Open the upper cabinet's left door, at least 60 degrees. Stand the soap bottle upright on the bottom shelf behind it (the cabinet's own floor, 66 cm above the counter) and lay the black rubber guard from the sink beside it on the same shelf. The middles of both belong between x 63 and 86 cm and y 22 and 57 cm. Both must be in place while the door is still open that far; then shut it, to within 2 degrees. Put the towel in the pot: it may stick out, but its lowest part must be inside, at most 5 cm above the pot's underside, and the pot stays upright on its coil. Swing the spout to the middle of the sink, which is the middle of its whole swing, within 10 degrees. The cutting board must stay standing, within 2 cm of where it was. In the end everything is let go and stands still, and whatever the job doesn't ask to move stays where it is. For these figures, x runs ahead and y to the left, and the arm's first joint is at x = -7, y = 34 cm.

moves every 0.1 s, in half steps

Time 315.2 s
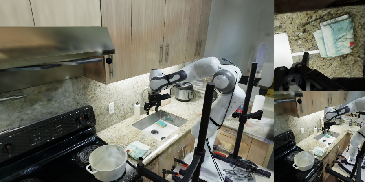C521 R532662537496600494423493437088e620565462

R493546513502496500494
R487590526504490500494
R480630538506486501489
R477654545506482499493
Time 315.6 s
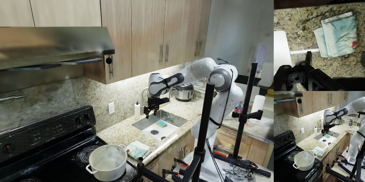C521 R530673539495600496425494434078e616564466

R477660549506480499489
R476658551506480499493
R476656553508480499489
R476654553508480499493
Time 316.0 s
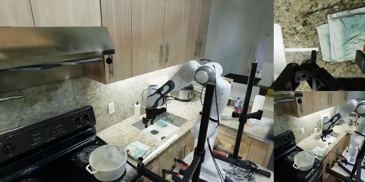C521 R527696545495600499430496428064e602564479

R476654553508480499489
R474654553508478499494
R472654557508478499489
R469654560508480499494
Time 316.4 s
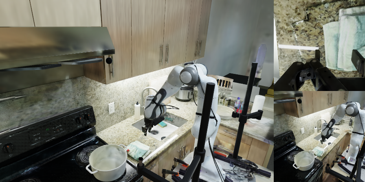C521 R525718551495600502437498422052e586569494

R473612549506484497494
R480570538504490498500
R485528530502492500500
R489502523502494502500
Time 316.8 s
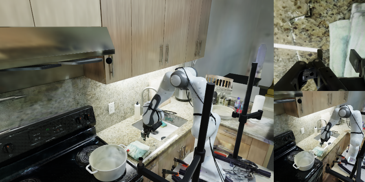C521 R522731554496600502440499420049e577576503

R492492519
R496492515
R499494512
R501496506
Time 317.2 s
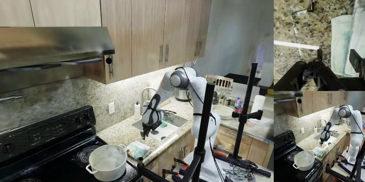C521 R521730556495600503441500419049e577576504

hold
hold
hold
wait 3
R500530498
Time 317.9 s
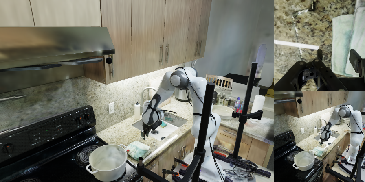C521 R522730556495600503442500419049e577576504

R500554502
R500574504
R499576506500502498500
R497574508
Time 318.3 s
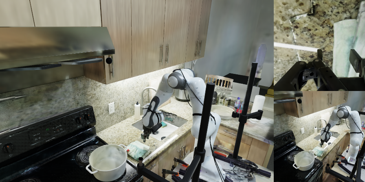C521 R523737556496600503442500419049e573580507

R493564509
R491554511
R491546509
R493540509
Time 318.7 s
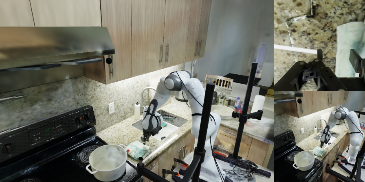C521 R522743556496600502441500419049e570584511

R493536507
R493534507
R493532507
R494532505
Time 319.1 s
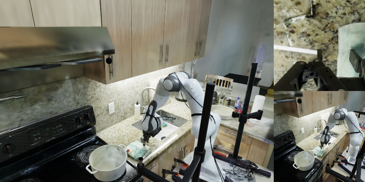C521 R522746556496600503441500419049e568586512

R494528505
R496528504502500502460
R496528504502500500460
R498528502500500500460
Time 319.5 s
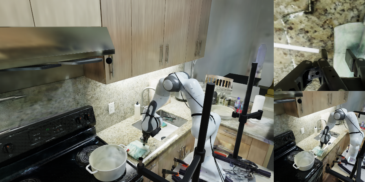C521 R521745556495600503442500419030e568587512

R506530503500502498466
R510532503500502498475
R512534501500502498485
R510534499500502498492
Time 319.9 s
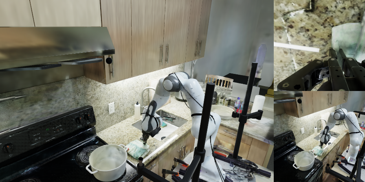C521 R520745557495600504442500419009e568587513

R510530499500502498492
R510530499500502498492
R510530497
R510530497
R510530499
R510530497
R510530497
R510530497
R510530497
R510530497
R510530497
R510530497
R510530497
R510530497
R510488497
R510444497
R509398491
R510356481
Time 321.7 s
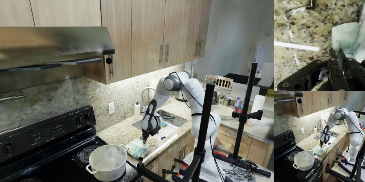C521 R520741558494600504442500419009e570584510

R512322460500500498492
R513304440500500498492
R518300424500500498492
R521302417
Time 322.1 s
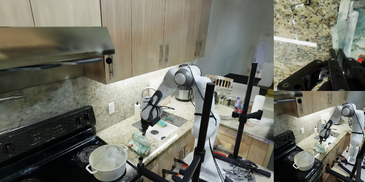C521 R518720554495600504444500417009e581572498

R523306417
R523310417500502498492
R521314419
R517318420
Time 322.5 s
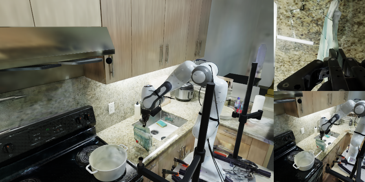C521 R518690544495600503446500416009e601564479

R513322418500502500492
R509324418
R492330412500502500492
R475336404500502500492
